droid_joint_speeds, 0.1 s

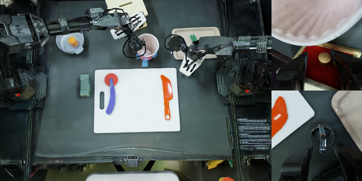R joints -16 -14 48 1 55 20, 56 -246 67, -1 1 -100, 81 -58 -1, 36. L joints 22 27 -1 16 41 78, 247 -20 60, 31 -30 -90, -33 86 -40, 43. Camera -223 -18 982, 20 0 -98, -2 -100 0

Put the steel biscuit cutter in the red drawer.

[0.01, 0.00, 0.01, 0.00, 0.01, 0.01, 1.00, 0.13, -0.27, 0.50, -0.08, -0.40, 0.61, 0.29]
